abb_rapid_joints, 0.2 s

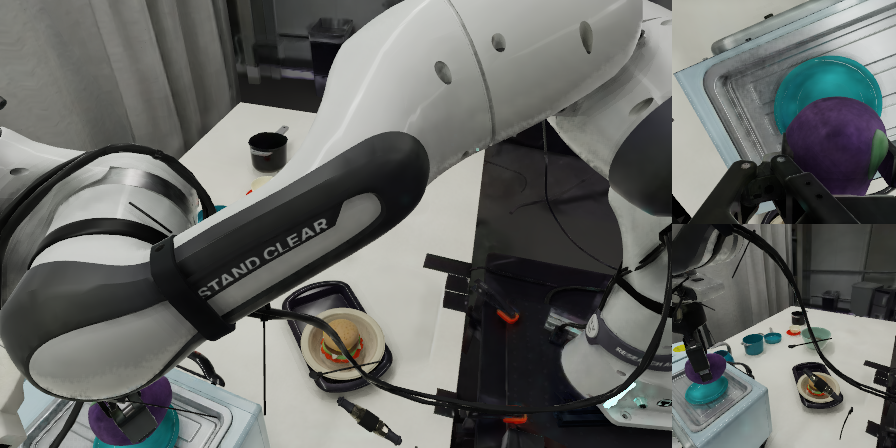R joints 40 35 -13 -78 7 111 144, 618 354 262, -3 -2 -100, 88 -47 -1, 60. Camera 327 517 751, 21 -73 -65, -96 -28 0
MoveAbsJ [39.5,35.1,-12.9,-78.4,7.1,110.8,144.4], vmax, fine, tool0;
g_MoveTo 59.7;

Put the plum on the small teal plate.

MoveAbsJ [39.1,36.9,-12.4,-78.4,7.8,114.5,143.1], vmax, fine, tool0;
g_MoveTo 19.0;
